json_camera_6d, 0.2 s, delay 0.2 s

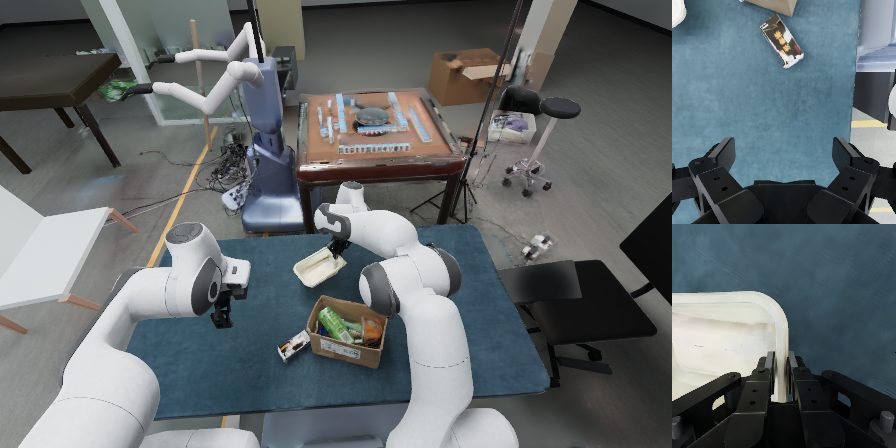R 6 121 1250, -15 76 63, 80 -28 54, 10. L -283 231 854, 3 66 75, 4 75 -66, 85. Camera 1090, -3 -68 -73
{"right": {"position": [0.006, 0.121, 1.250], "rotation": [-0.587, -0.580, 0.565, 0.795, -0.284, 0.535], "gripper": 0.010}, "left": {"position": [-0.283, 0.231, 0.854], "rotation": [0.999, -0.052, 0.002, 0.040, 0.751, -0.659], "gripper": 0.085}}

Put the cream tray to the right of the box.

{"right": {"position": [0.048, 0.132, 1.243], "rotation": [-0.782, -0.440, 0.442, 0.614, -0.419, 0.669], "gripper": 0.000}, "left": {"position": [-0.283, 0.231, 0.854], "rotation": [0.999, -0.052, 0.002, 0.040, 0.751, -0.659], "gripper": 0.085}}
